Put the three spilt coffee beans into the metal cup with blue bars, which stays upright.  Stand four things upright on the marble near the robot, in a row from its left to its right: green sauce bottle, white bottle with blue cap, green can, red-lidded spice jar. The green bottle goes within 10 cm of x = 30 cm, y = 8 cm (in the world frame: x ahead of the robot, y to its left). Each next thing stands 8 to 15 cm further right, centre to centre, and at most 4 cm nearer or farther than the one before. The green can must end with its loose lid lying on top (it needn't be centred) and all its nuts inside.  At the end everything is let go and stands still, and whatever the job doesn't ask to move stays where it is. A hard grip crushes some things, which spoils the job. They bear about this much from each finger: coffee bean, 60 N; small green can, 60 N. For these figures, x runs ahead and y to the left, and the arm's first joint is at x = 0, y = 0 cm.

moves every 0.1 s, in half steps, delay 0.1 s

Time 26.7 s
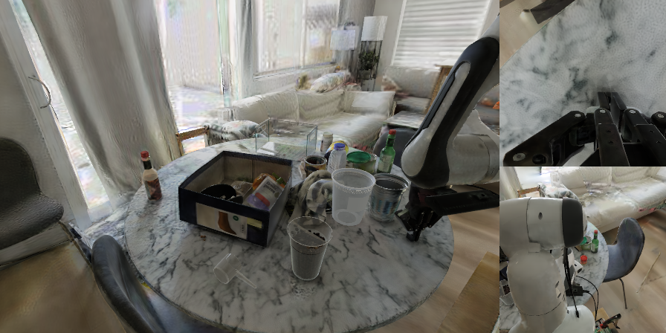C527 R605627382500600500402500482010e610464328

R499500498500500500491
R500500500500500500491
R500486500
R500472500
R499436502
R494404502
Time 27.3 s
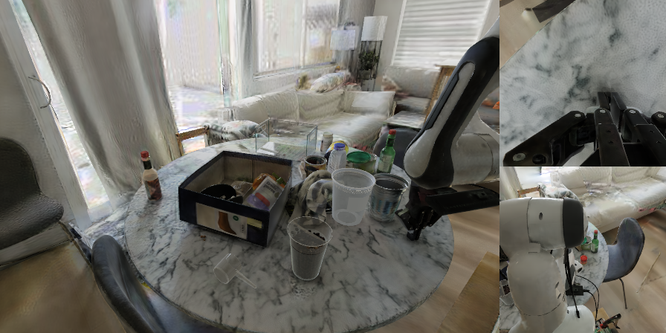C527 R606627383501600500402501481010e612464326

R487360507
R483328515499502504491
R485326531
R486338541
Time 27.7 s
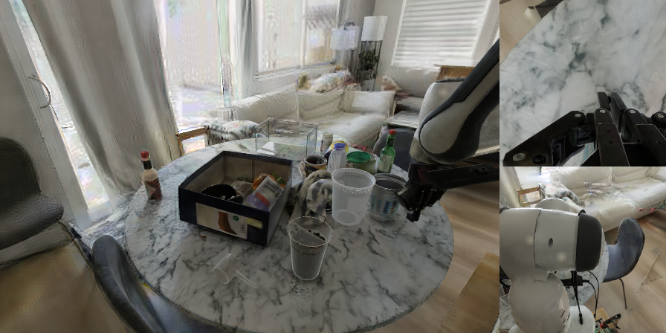C527 R604611387501600500402501480010e622461312

R483380554500500500491
R482420567
R478472574495498497491
R473508577493498496491
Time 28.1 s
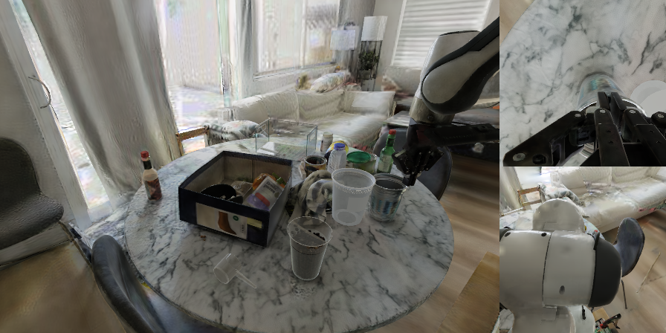C527 R601592397498600504402499480010e628460301

R476548566491498496491
R482574556490498494491
R490586540493498496491
R496588526495498495491
